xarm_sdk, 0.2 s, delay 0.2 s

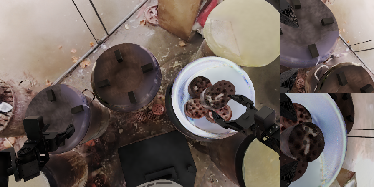R 283 -376 168, 72 26 -64, 38 -92 6, 92. L 400 329 176, 53 2 -85, -26 -95 -19, 92. Camera 275 -87 857, 21 4 -98, -28 -95 -10
right.set_servo_cartesian([282.8, -376.3, 168.3, 174.9, -49.9, 26.1])
right.set_gripper_position(850)
left.set_servo_cartesian([399.7, 328.8, 175.6, -167.3, -29.5, -21.8])
left.set_gripper_position(849)

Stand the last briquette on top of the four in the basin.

right.set_servo_cartesian([234.1, -398.0, 228.5, 177.4, -49.5, 24.7])
left.set_servo_cartesian([399.6, 328.7, 175.6, -167.3, -29.4, -21.9])
left.set_gripper_position(850)
